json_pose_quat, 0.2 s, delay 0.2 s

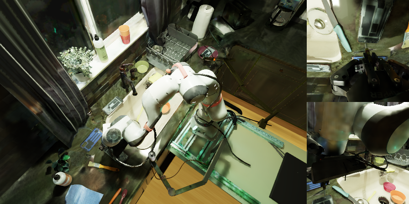R 550 -399 88, 3 -40 -92, 100 8 0, 19. Camera 652 64 1182, -41 -32 -85, -62 79 0
{"arm": {"position": [0.550, -0.399, 0.088], "rotation": [0.151, 0.663, 0.720, -0.138], "gripper": 0.019}}

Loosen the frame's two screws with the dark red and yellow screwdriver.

{"arm": {"position": [0.542, -0.392, 0.079], "rotation": [0.154, 0.578, 0.793, -0.115], "gripper": 0.000}}
